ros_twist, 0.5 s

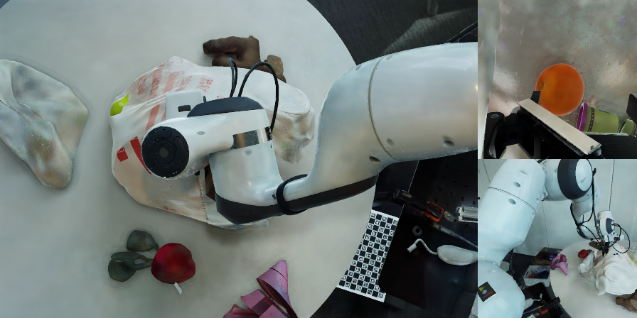R 608 186 107, 0 -31 -95, 24 92 -30, 88. Camera 472 361 1045, 7 -16 -98, -91 -41 0

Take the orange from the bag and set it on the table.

twist: {linear: {x: 0.000, y: 0.000, z: -0.001}, angular: {x: 0.00, y: 0.00, z: 0.00}}
gripper: {position: 0.088}
